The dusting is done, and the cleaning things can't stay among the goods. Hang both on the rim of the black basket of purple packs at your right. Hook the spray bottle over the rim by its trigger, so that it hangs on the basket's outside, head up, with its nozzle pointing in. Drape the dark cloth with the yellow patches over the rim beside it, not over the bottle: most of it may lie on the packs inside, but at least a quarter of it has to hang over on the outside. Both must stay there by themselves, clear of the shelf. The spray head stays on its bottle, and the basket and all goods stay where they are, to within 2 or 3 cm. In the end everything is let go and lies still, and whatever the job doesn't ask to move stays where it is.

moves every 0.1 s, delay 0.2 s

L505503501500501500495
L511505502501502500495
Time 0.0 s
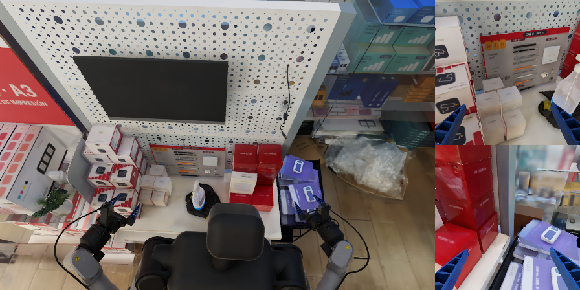C557 R609783352467528590594499534101e589764238 L403753340540525588592497460101e418762239

L514507503501503499500e503494489
L514507504501503499500e501490486
L514509502500503499500
L515507503501503499500
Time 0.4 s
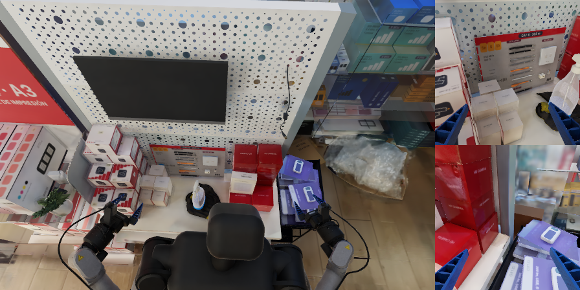C557 R609783352467528590594499534101e589764238 L408755341543523587590497457096e419761237

L514506503501503499500e502494491
L511505503e498490489
L511507501500502500495
L513506502501503500495
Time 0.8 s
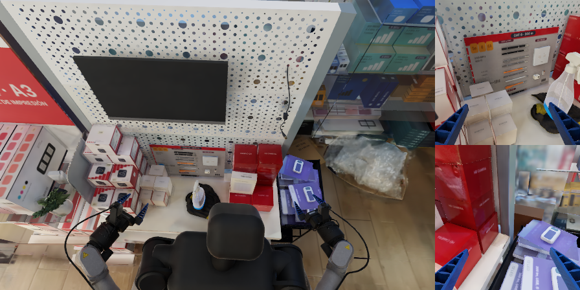C557 R609783352467528590594499534101e589764238 L413757342546522586589497454095e420760235

L514506503501503499500
L514507503501503499500e501496495
L514507503501503499500e500495494
L514508502500503499500
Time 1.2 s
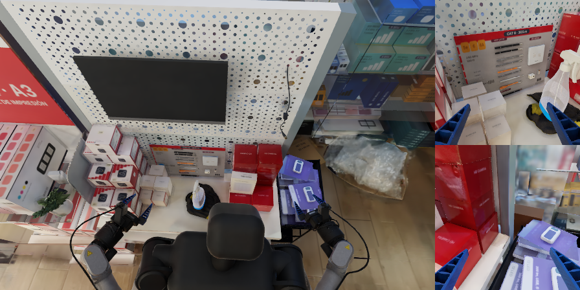C557 R609783352467528590594499534101e589764238 L418759343549520585587497451092e421760234

L515506503501503499500
L511505503
L511505503501502500500
L512505503502503500500e500498498
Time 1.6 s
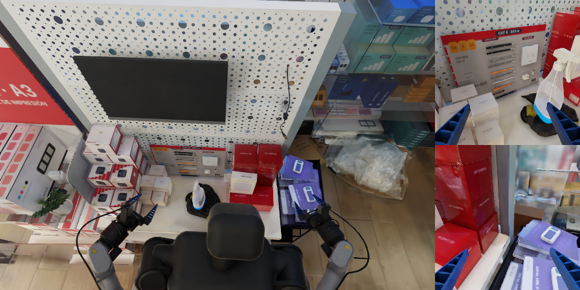C557 R609783352467528590594499534101e589764238 L423762343552519583585496448092e421759233

L514506503502503499500e499498498
L514508503500503499500
L514507503500503499500
L514506503501503499500
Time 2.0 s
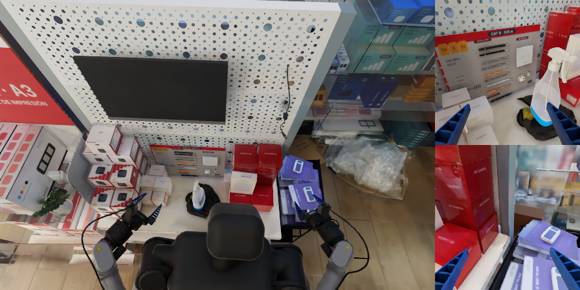C557 R609783352467528590594499534101e589764238 L429765344556517581583497444092e422760233

L514506503502502499500
L511505503501502500500
L511505503501502500491e497497498
L513505503501503500491e496496498
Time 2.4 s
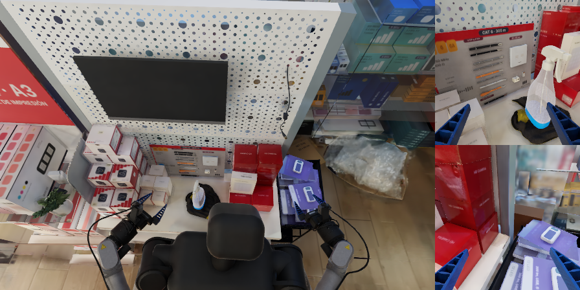C557 R609783352467528590594499534101e589764238 L433767345558516580581497442092e423761233

L515507502500503499495
L514506503501503499500
L514506503502503499500
L514507503501503499500
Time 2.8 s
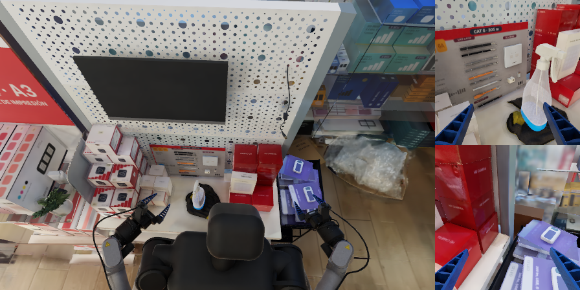C557 R609783352467528590594499534101e589764238 L438769346561515578579498439083e423761234

L514507503501503499500e497499501
L511504503e495497499
L511505502500502499495
L513506502501503500495
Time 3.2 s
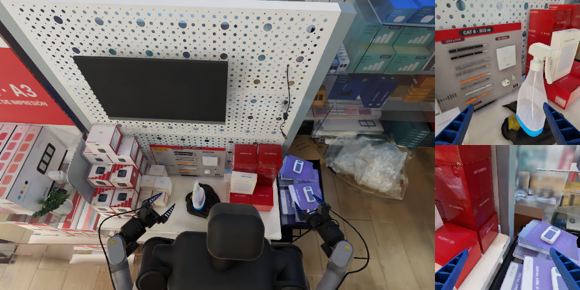C557 R609783352467528590594499534101e589764238 L443771347564513576577498436083e423762235

L514507503501503500500
L514507503501503499500
L514506503501503499500e497500502
L514506503501503499500e496499502
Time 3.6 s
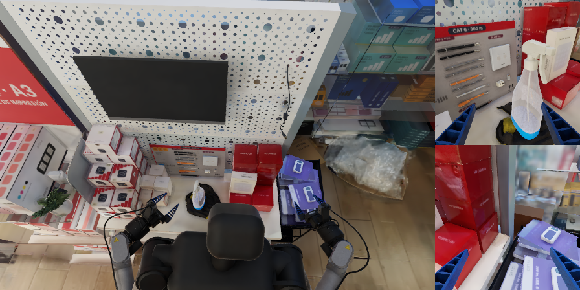C557 R609783352467528590594499534101e589764238 L449774348567511573574499433079e423763236

L513506502
L511505503501502499500
L510504503
L510504502501502499500
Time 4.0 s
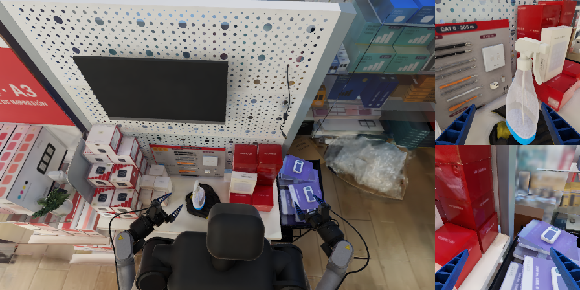C557 R609783352467528590594499534101e589764238 L453776349569510572572499431079e423763237

L510504502e495499502
L509504502501502500500e494498502
L508505501
L507503501500502499500
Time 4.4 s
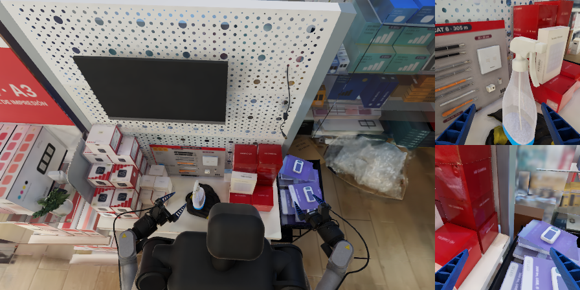C557 R609783352467528590594499534101e589764238 L457778350571509570570500429079e423764238

L506503501
L506502501501501500500
L506502501
L505502502500501500500e495499502
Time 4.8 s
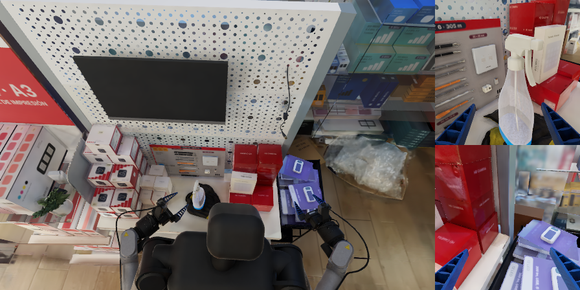C557 R609783352467528590594499534101e589764238 L459779350572508569569500428079e422764239

L504502502500501499500e494499503
L504502501
L505502501501501500500
L505502501
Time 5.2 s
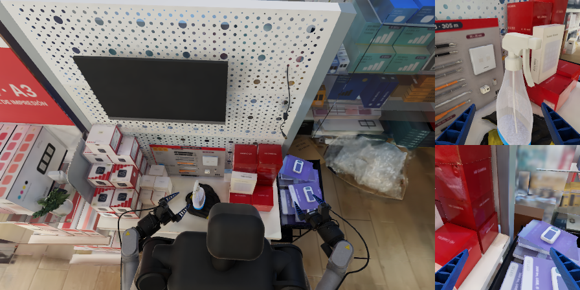C557 R609783352467528590594499534101e589764238 L460780350573508568569499427079e421764240

L504502501500501500500
L504502501
L504502501500501499500
L505502501
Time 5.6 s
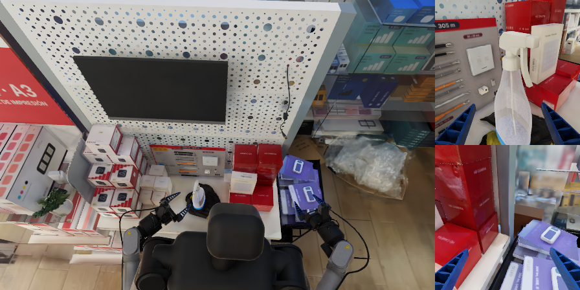C557 R609783352467528590594499534101e589764238 L462780351573508568568500426079e422765240

L505501501501501500500
L504501500e495499502
L502501500e495498501
hold
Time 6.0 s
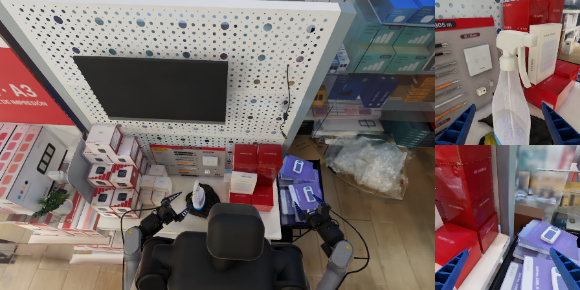C557 R609783352467528590594499534101e589764238 L463781351574507567567501426079e422765241

hold
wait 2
L504503504
L508505508
L510506510
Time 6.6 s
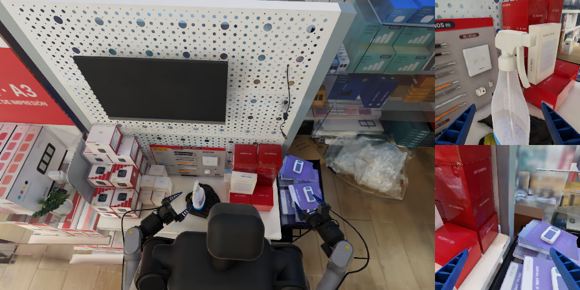C557 R609783352467528590594499534101e589764238 L464782352574507567567501426079e421766242

L510506510
L510506510
L511506509
L507503506
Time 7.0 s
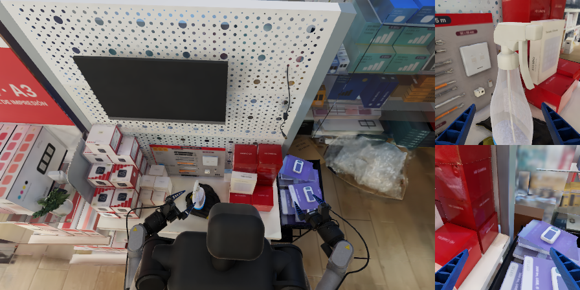C557 R609783352467528590594499534101e589764238 L467784355574507567567501426079e422767244

L508501507
L509501510
L512501511e496503510
L512500511e495502510
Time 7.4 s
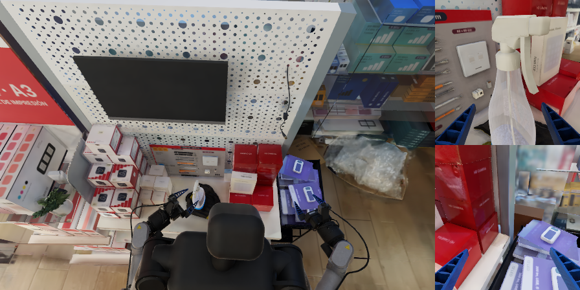C557 R609783352467528590594499534101e589764238 L471785358574507567567501426079e422769247

L512500510
L507500506
L507500506
L509501508
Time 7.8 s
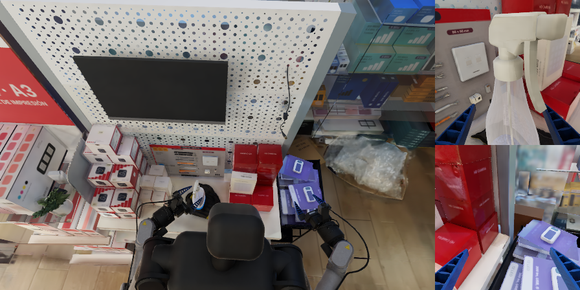C557 R609783352467528590594499534101e589764238 L475786362574507567567501426079e422770251

L507500506500501499460
L503499502500501499460
L501499501500500500460
L500499501500500500460
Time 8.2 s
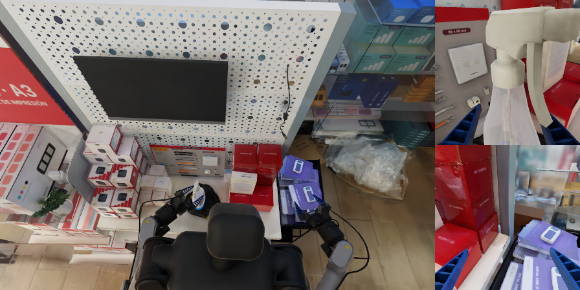C557 R609783352467528590594499534101e589764238 L477786363574507566567500425050e422771252

L500499500500500500460
L500499500500500500460
L500493499
L499488498
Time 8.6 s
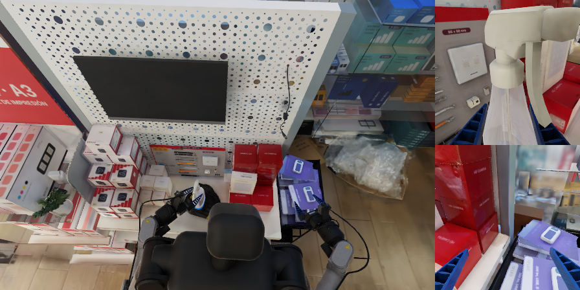C557 R609783352467528590594499534101e589764238 L477786363574507566567500425050e421771252

L498485498
L498485498
L498487498
L497490495500504505490
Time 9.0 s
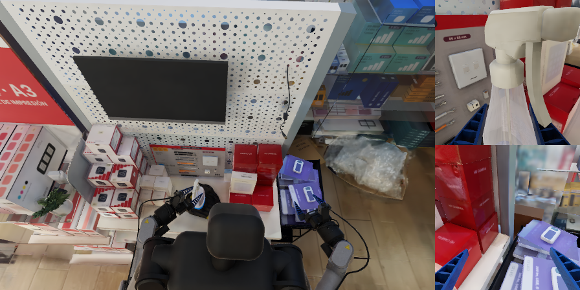C557 R609783352467528590594499534101e589764238 L477781363575507566566500425050e418769252

L496492491499509511490
L495493489500510514490
L495495489501509513490
L496497491500507509490
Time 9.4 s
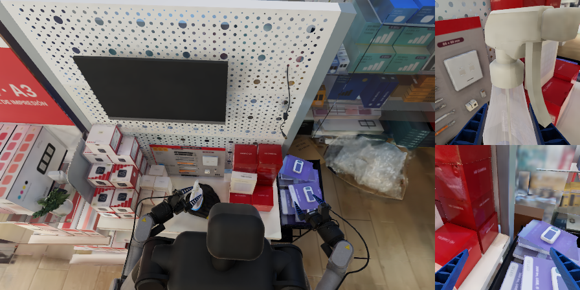C557 R609783352467528590594499534101e589764238 L476778359579517559559507419050e411765253

L496498492500506508490
L496499492500506508490
L496499493500506507490
L497498494500505506490
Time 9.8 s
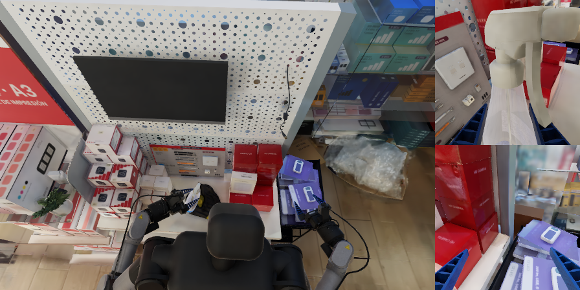C557 R609783352467528590594499534101e589764238 L474778354582528550548514413050e403759256

L498498494500505506490
L498498494500505506490
L497498496500504505490
L497498496500503505490
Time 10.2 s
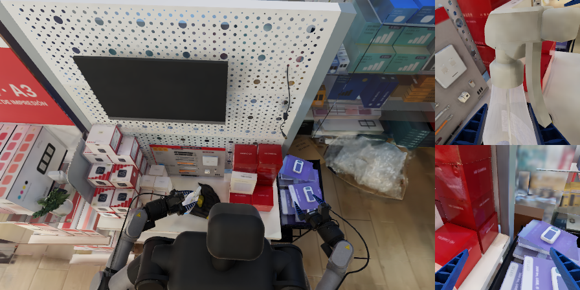C557 R609783352467528590594499534101e589764238 L473778352583535543540517410050e399756258

L498498496501503504490
L498499497501503504490
L498499498500502503490
L499498498500502503490
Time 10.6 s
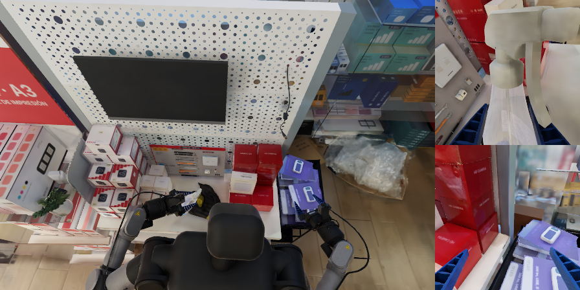C557 R609783352467528590594499534101e589764238 L472778350582540540535519408050e396753260

L499498497500502503490
L498499497501502503490
L498499498501503503490
L498499497500503504490
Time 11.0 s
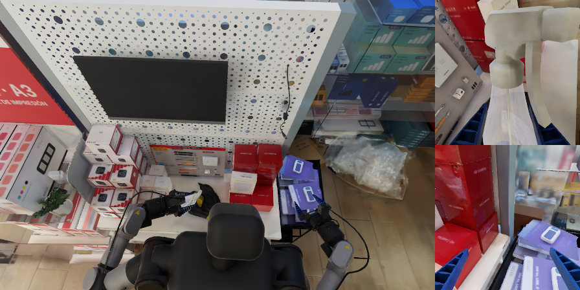C557 R609783352467528590594499534101e589764238 L472778348582543537531520407050e394751261

L498498498500502504490
L498499497500502503490
L498499497501503503490
L499498498501503503490
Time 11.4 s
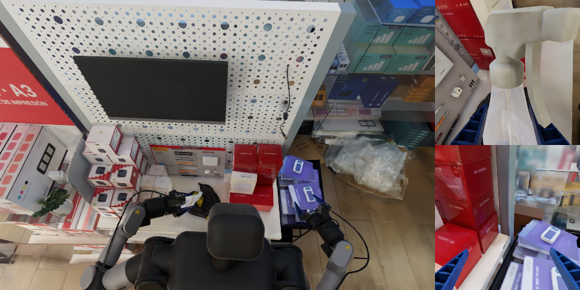C557 R609783352467528590594499534101e589764238 L471778347581547534528521406049e393749262

L499498500
hold
hold
hold
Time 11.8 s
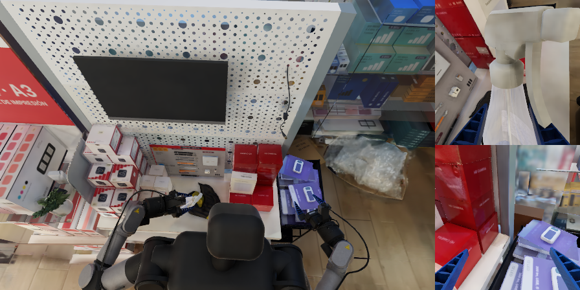C557 R609783352467528590594499534101e589764239 L470778346581549532525522406049e392748263

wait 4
R500500500506495484500
R500500500513490468500
R500499501517487460500
R500499501518486456500
R500499501518486455500
